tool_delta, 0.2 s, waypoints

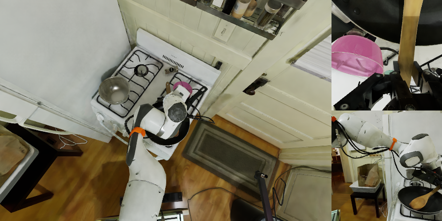R 22 837 343, -6 84 54, -100 -1 -10, 24. Camera 976, 0 96 30, 100 0 0

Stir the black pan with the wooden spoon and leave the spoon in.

R493508517498503498476
